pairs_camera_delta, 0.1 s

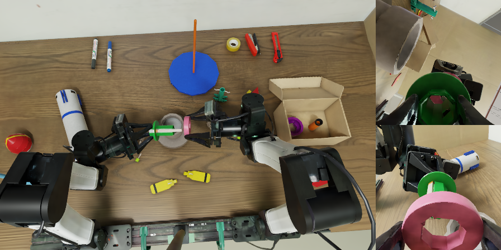R 6 5 716, -99 1 13, 5 -87 49, 60. L -113 18 741, 89 -39 23, -12 -69 -72, 30. Camera 835, 0 -34 -94

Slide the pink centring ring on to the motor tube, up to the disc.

R: position x=-4 y=+9 z=+8 rotation rx=-4.0 ry=+0.7 rz=+0.2 grip=-41 | L: position x=+0 y=+0 z=+0 rotation rx=-0.1 ry=+0.0 rz=+0.0 grip=-30
